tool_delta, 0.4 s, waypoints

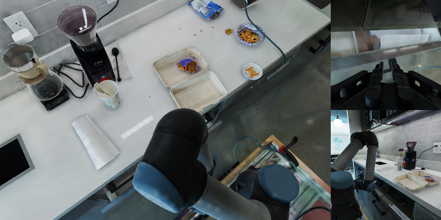R 58 1044 225, 16 81 56, 86 -40 33, 18. Camera 841, 0 90 44, 100 0 0

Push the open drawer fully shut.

R510497504500503501499
